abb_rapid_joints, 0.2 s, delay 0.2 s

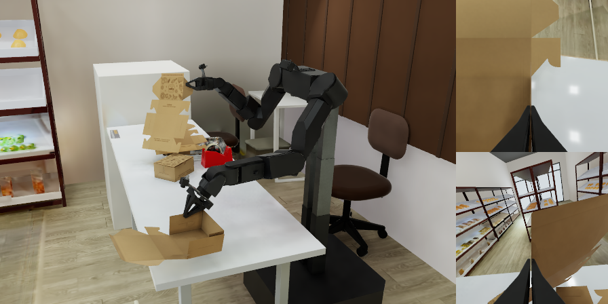R joints -8 40 -25 -114 -61 -3 40, 442 -430 406, 99 10 5, 11 -96 -24, 1. L joints 47 -20 -4 44 17 -4 -47, 678 400 113, 69 9 -72, 13 -99 0, 1. Camera 989 1686 827, -32 -88 -34, -94 34 0
T_ROB_R: MoveAbsJ [-8.1,39.9,-25.4,-114.2,-60.8,-2.6,40.3], vmax, fine, tool0;
T_ROB_R: g_MoveTo 1.3;
T_ROB_L: MoveAbsJ [46.9,-20.2,-4.2,43.7,17.0,-3.9,-47.5], vmax, fine, tool0;
T_ROB_L: g_MoveTo 1.4;

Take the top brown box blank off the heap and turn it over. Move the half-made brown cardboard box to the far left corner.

T_ROB_R: MoveAbsJ [-27.3,46.8,-7.0,-112.9,-57.3,-4.3,50.8], vmax, fine, tool0;
T_ROB_R: g_MoveTo 0.0;
T_ROB_L: MoveAbsJ [50.0,-18.8,-5.4,31.3,16.1,-4.9,-41.2], vmax, fine, tool0;
T_ROB_L: g_MoveTo 0.0;
